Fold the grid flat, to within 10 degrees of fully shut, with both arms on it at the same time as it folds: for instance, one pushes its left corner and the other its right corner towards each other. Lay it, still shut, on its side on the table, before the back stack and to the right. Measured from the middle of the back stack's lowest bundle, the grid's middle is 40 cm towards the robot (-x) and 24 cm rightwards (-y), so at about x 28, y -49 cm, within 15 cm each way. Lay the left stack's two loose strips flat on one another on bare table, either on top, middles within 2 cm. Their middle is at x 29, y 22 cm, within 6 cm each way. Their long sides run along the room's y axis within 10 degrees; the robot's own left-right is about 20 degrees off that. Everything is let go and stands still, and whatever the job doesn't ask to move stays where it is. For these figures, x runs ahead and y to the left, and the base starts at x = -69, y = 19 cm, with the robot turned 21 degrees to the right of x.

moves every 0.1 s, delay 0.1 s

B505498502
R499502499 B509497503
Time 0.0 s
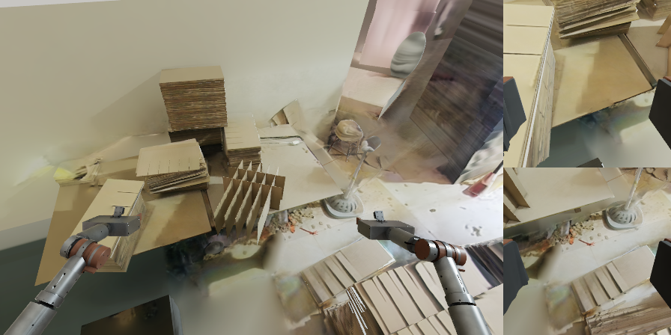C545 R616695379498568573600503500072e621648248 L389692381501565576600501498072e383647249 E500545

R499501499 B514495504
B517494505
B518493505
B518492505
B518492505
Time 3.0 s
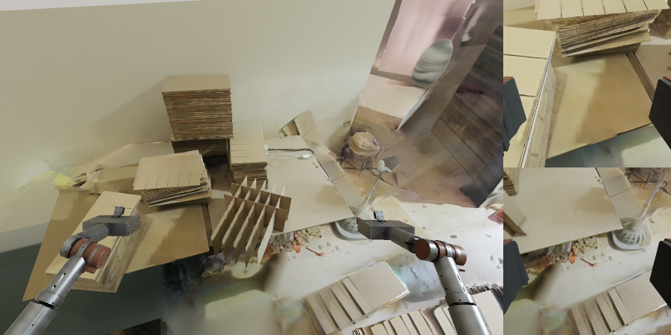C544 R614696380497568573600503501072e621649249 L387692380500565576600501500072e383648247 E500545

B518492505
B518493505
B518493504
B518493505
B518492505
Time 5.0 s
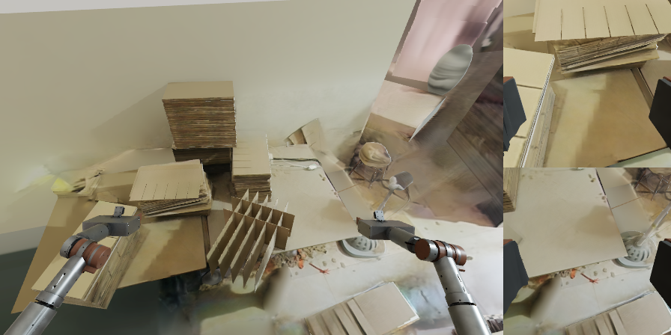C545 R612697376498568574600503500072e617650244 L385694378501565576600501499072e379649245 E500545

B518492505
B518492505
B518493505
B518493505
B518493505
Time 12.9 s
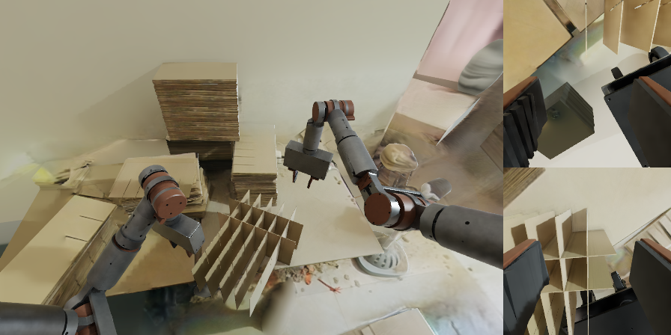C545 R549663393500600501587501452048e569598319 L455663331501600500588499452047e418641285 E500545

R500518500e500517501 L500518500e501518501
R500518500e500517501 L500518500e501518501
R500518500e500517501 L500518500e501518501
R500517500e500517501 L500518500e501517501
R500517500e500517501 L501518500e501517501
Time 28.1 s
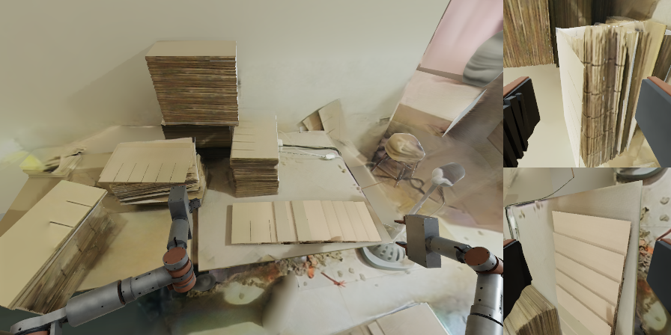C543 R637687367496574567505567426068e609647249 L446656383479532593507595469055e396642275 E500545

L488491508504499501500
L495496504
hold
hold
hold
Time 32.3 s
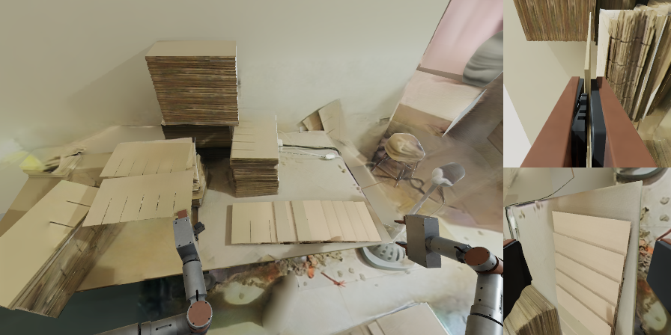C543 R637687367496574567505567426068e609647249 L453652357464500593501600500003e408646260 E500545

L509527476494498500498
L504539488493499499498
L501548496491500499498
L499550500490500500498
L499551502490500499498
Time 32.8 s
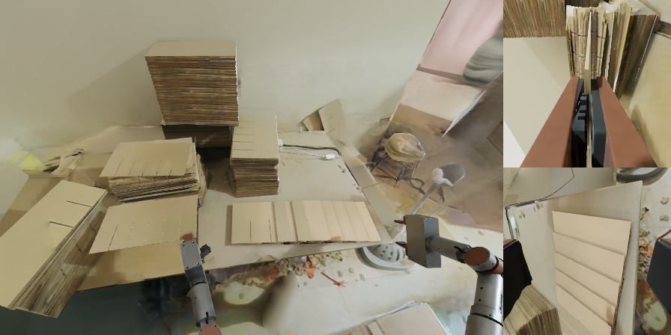C543 R637687367496574567505567426068e609647249 L456672348462513592503599487003e414646253 E500545

L498550503490500499498
L497548503491500500498
L496540503493500500498
L495534502495500500498
L494525501
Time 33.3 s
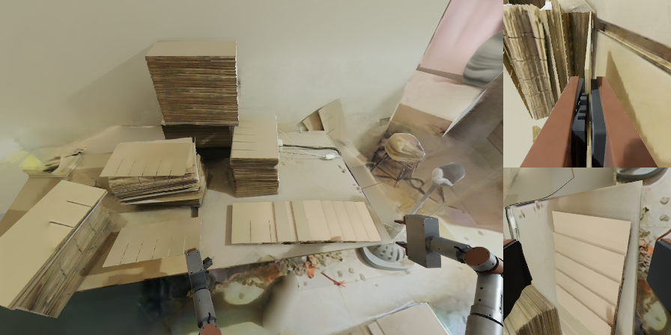C543 R637687367496574567505567426068e609647249 L455698349463529588506596471003e418646255 E500545

L494516500e498500511
L496509499e496500510
L501504500
L499503500
hold
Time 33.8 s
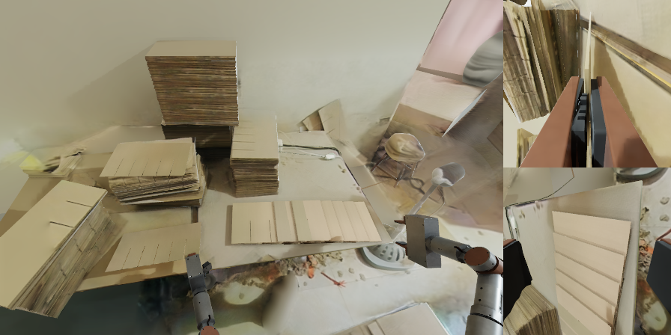C543 R637687367496574567505567426068e609647249 L454704349463530588507595470003e418645259 E500545

hold
hold
L500501501499500501514
L500502500499500500509
L501507498494500499510
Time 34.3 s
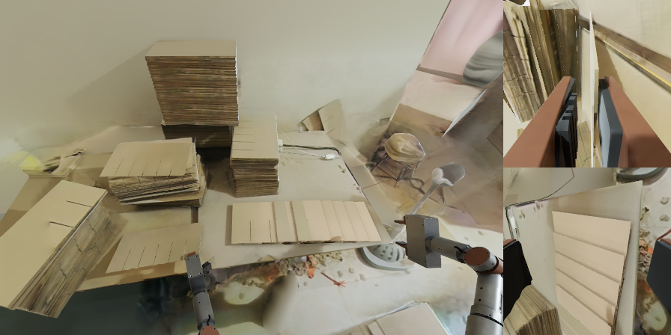C543 R637687367496574567505567426068e609647249 L453705349463531588506595470012e418645259 E500545

L501511497488500498509
L500512497487500498510
L500513496487500498508
L501509496487500497509
L502505497487500497507e493501506
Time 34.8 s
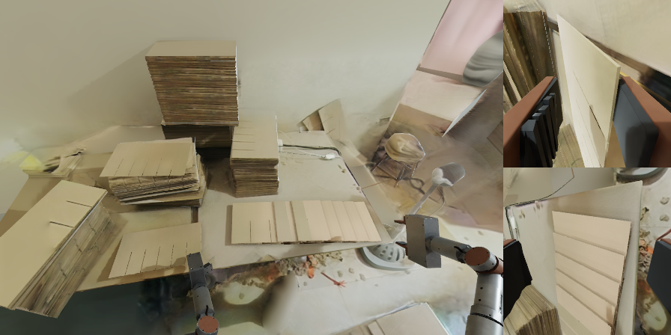C543 R637687367496574567505567426068e609647249 L454710348465550579510586450031e416646256 E500545

L502502497487500498508e494500510
L503500498487500498507
L503499495492500498500
L502498491
L502493486
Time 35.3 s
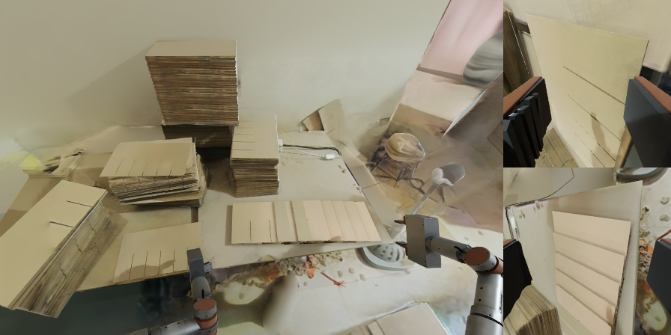C543 R637687367496574567505567426068e609647249 L455710345467566568513574434042e414646257 E500545

L504489483e495502494
L503489488e495501498
L502489493
L501494497
hold
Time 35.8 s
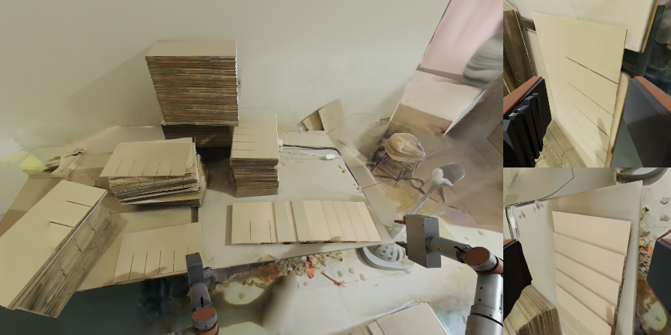C543 R637687367496574567505567426068e609647249 L456705339467566567513574434042e413647254 E500545

hold
hold
L499496503501500500500
L498491507502500500500
L496480515504501500500
L494471521506502500500
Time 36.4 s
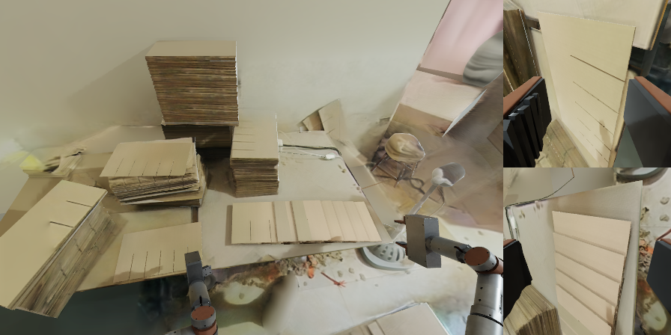C543 R637687367496574567505567426068e609647249 L455701341467565569513575435042e411647255 E500545

L493464526508502500500
L492459529509502500500
L491458531509502500507
L490459532509502500507
L490463535509502500500e491498513
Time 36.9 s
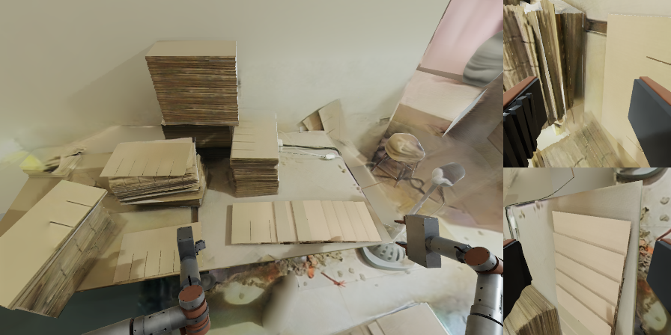C543 R637687367496574567505567426068e609647249 L451680356470553579510584448048e405646262 E500545

L490467538509502500500e492497514
L488471541509502500500
L488474543509502500500
L488474544509502500506
L488474545509502500506
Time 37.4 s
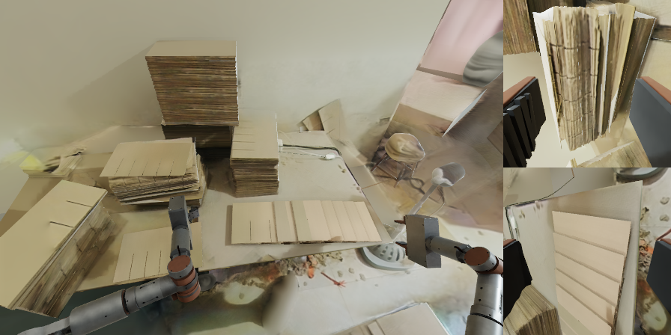C543 R637687367496574567505567426068e609647249 L445663378473538589508592463051e399644272 E500545

L488477540508501500500
L490480534507501500500
L494486524504501500500
L495491515503501500500
L498496507
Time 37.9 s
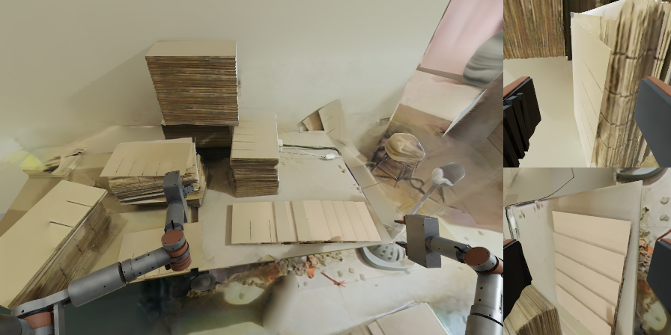C543 R637687367496574567505567426068e609647249 L440653395476527593507596474054e395639283 E500545

hold
hold
hold
L500503502501499500500
L500505503503499501500
L500509506507500502493
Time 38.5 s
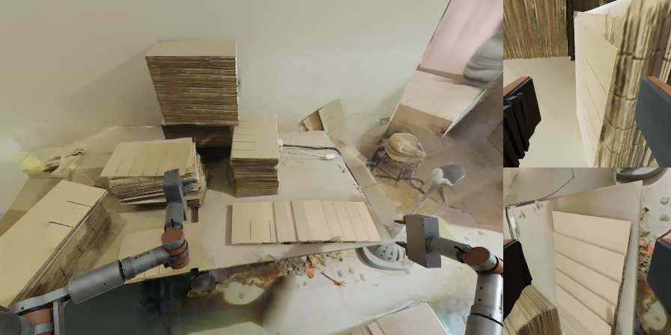C543 R637687367496574567505567426068e609647249 L439653397475525594506597476054e394639284 E500545

L499513509510500502493
L498516512511500503488
L498516515511500504490
L497513517509500503489
L497509518506500502491
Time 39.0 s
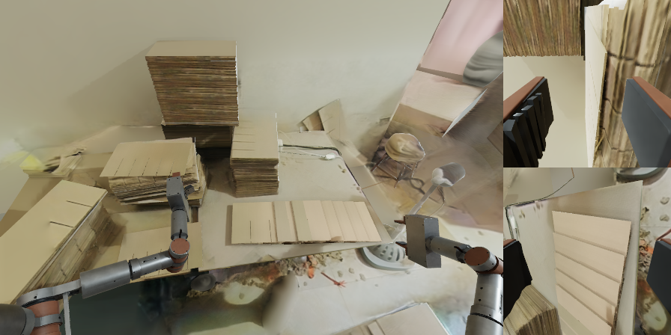C543 R637687367496574567505567426068e609647249 L437661403474505596502600495036e396637288 E500545

L497505517503500501493
L498502515501500501495
L498501510
L499501506
L500500503500500499472
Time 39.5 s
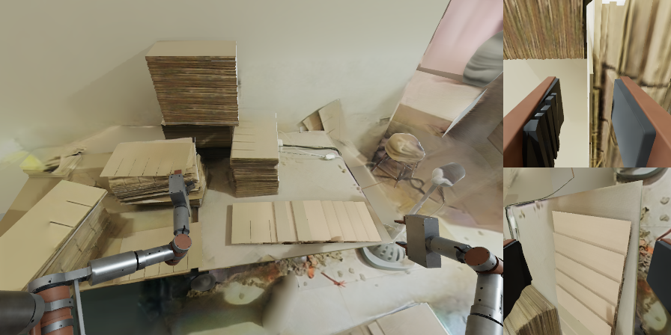C543 R637687367496574567505567426068e609647249 L435663411474500596499600499027e399634294 E500545

L500500500500500499472
L500500500500500500494
hold
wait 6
L500497500
L500494500
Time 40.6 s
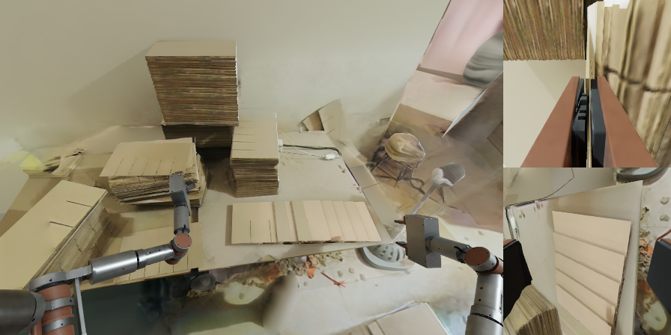C543 R637687367496574567505567426068e609647249 L436662411474500597499600500002e400634294 E500545

L501488497
L502483494
L505485483500499501498
L508488473
L512495462500498500498
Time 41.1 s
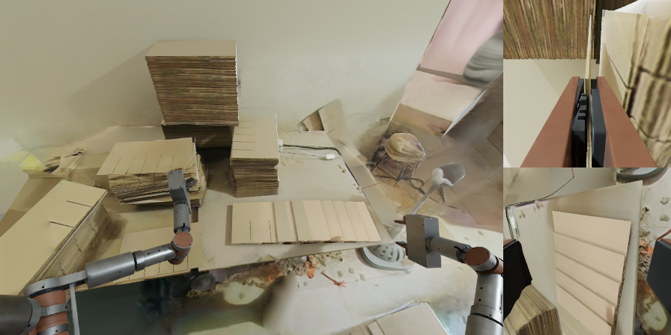C543 R637687367496574567505567426068e609647249 L438654406473500596500600500003e398636291 E500545

L515499454
L517501452499498500498
L517502451499497500498
L518501451500498500498
L517501451500498500498
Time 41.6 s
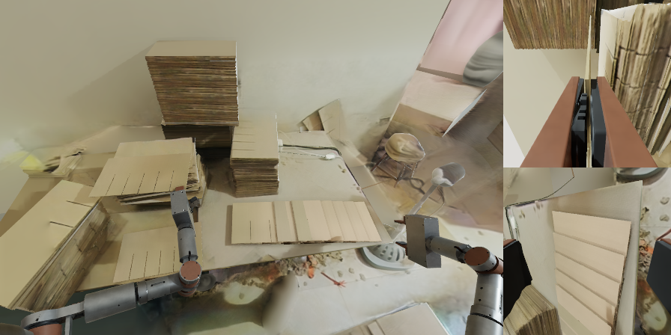C543 R637687367496574567505567426068e609647249 L446653382468500595500600500003e402642277 E500545

L516501451499498500498e517510463
L517501451499498500498e519509460
L515504452499497500498
L516505454499498500498
L513516465497498500498
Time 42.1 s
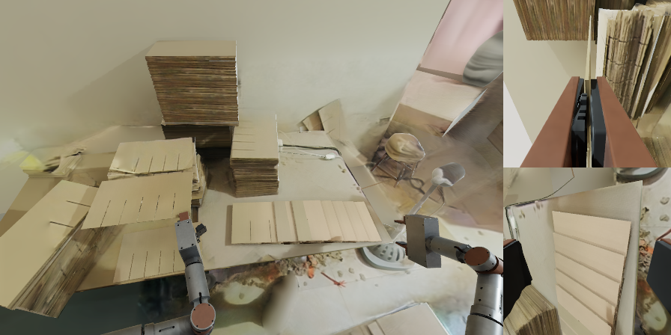C543 R637687367496574567505567426068e609647249 L455653356464500593501600500003e410646260 E500545

L509526474494499500498
L504537485492499499498e509501482
L501546495491500499498e509500488
L498550500490500499498
L498551502490499499498
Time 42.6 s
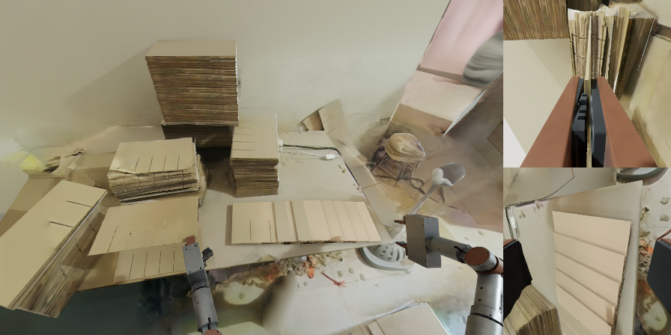C543 R637687367496574567505567426068e609647249 L459671346463513592502599487003e416646251 E500545

L498549503490500499498
L498547503491500499498
L496541502493500499498
L495533502495500499498e501499514
L494523501e499499514
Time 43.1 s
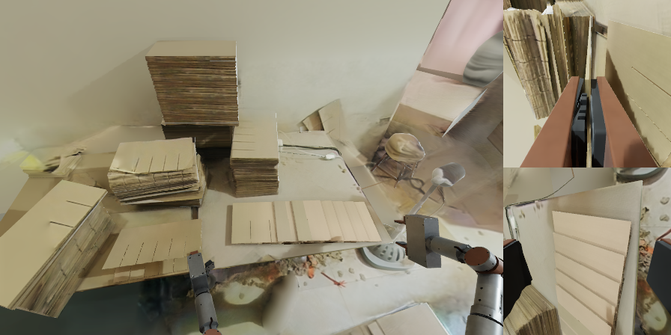C543 R637687367496574567505567426068e609647249 L457697346463529588506595471003e419646253 E500545

L495514501
L496509500
L497506500
L499503500
hold
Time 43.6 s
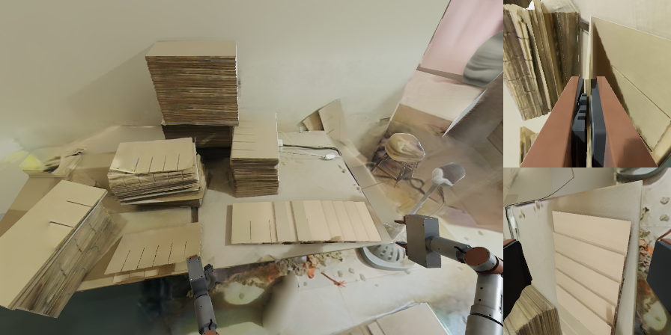C543 R637687367496574567505567426068e609647249 L455703346463530588507595470003e419645256 E500545

hold
hold
L500501501499500501514
L500502500499500501509
L500507498494500499510
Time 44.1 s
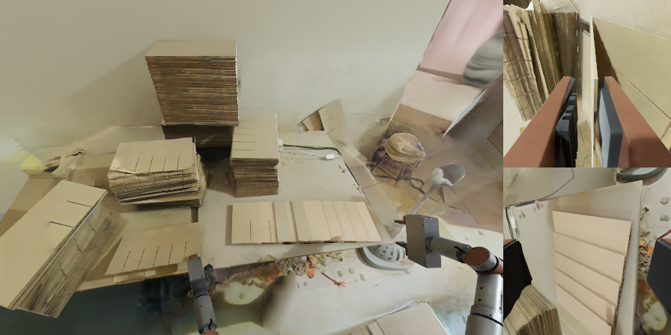C543 R637687367496574567505567426068e609647249 L455704347463531588506595469012e419645256 E500545

L500512497488500498509
L501512497487500498510
L501514496487500498508
L501510496487500498509e494501505
L501506497487500498507e494501507
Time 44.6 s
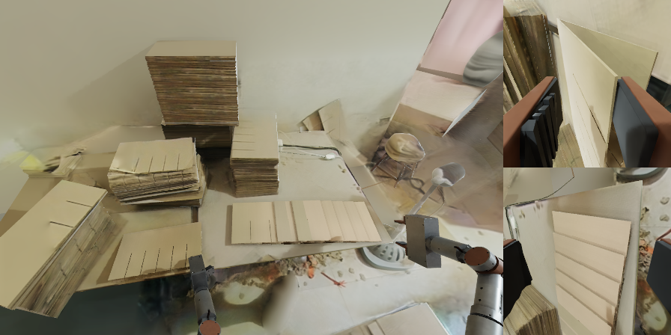C543 R637687367496574567505567426068e609647249 L456710345465550579509586450031e417646254 E500545

L503503498487500498508
L502502497487499498507
L502500495492500498500
L502498492e494501504
L502490486500500500505e493502500
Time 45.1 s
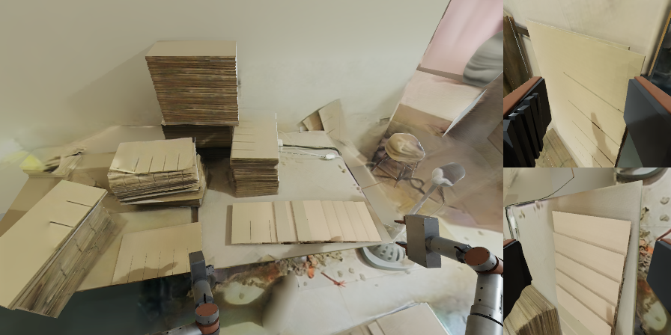C543 R637687367496574567505567426068e609647249 L457710343467566568513574434042e416646255 E500545

L504481484500501501505
L504470485500500500511
L503461486500500500511
L503460487500501500513
L503461488500500500510
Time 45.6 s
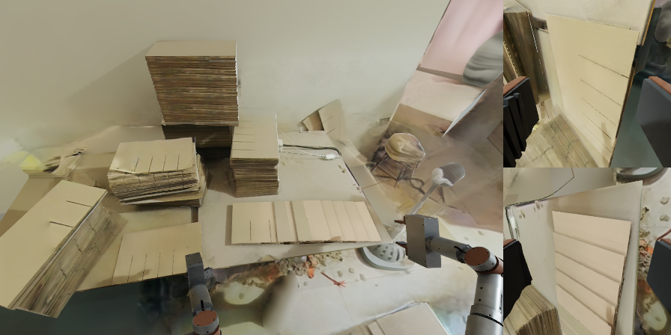C543 R637687367496574567505567426068e609647249 L458695335467565568512574434061e414647251 E500545

L502472491499500500506
L502483495
L501492498
hold
hold
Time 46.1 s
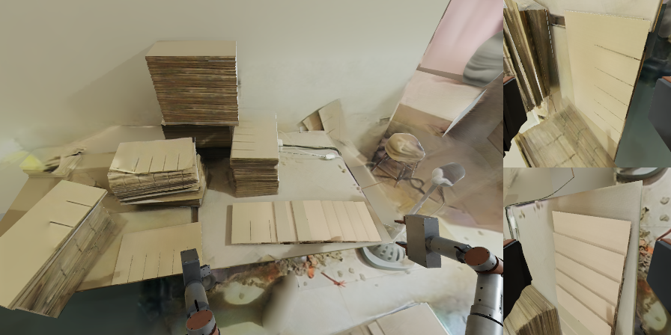C543 R637687367496574567505567426068e609647249 L458683332466565568512574434071e414647248 E500545

hold
hold
hold
hold
hold
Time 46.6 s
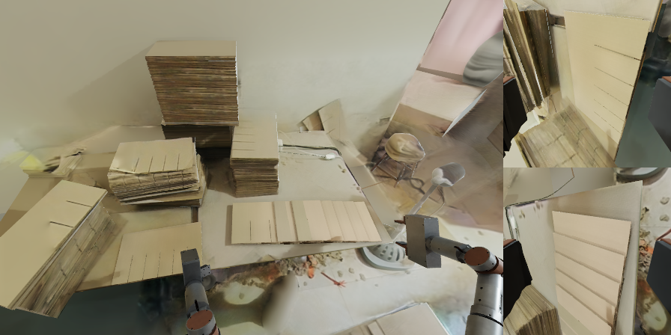C543 R637687367496574567505567426068e609647249 L458683332466565568512574434071e414647248 E500545

hold
hold
hold
hold
hold
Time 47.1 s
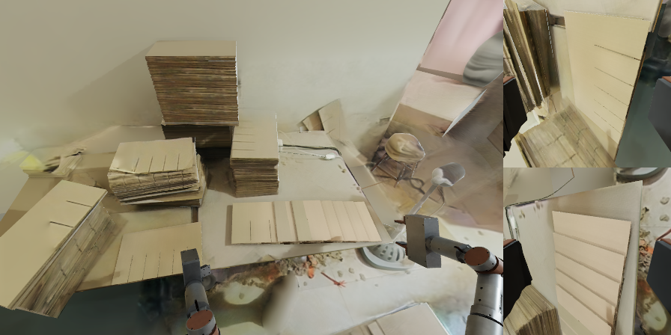C543 R637687367496574567505567426068e609647249 L458683332466565568512574434071e414647248 E500545

hold
hold
hold
hold
hold
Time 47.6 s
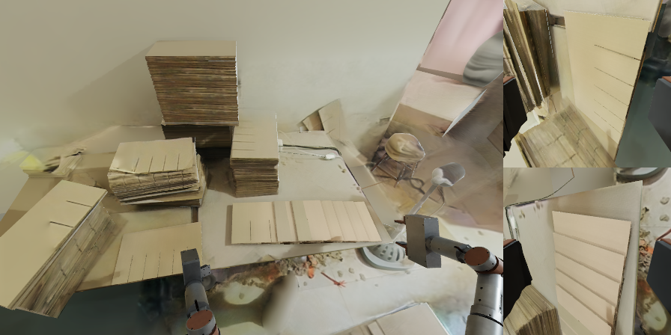C543 R637687367496574567505567426068e609647249 L458683332466565568512574434071e414647248 E500545

done
